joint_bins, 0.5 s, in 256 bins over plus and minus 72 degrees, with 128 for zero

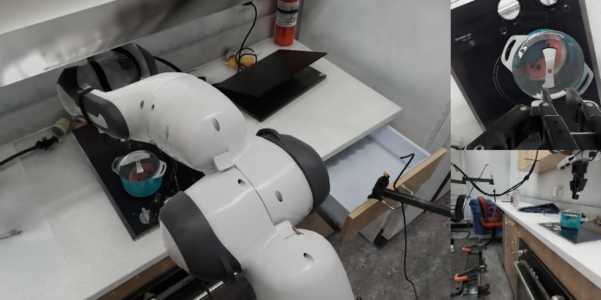R joints 7 25 -9 -85 4 112 17, 694 -9 366, 3 0 -100, 33 94 1, 24. Camera 5 185 1077, 55 -39 -74, -57 -82 0

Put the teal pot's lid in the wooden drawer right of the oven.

129 128 127 129 128 127 128 70
